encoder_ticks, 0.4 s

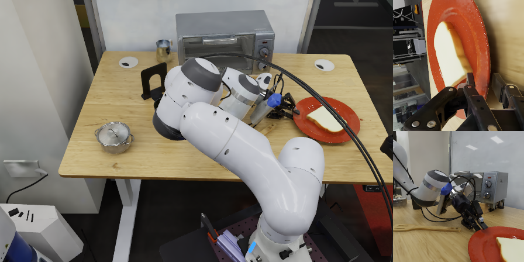R joints 43 66 -64 -125 -1 142 20, 402 -362 28, -44 -74 -50, 26 43 -87, 30. Camera -303 399 969, 61 -29 -73, -42 -91 0
2536,2801,1325,629,2042,3665,2273,30

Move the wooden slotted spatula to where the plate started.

2603,2768,1299,640,2049,3590,2272,30
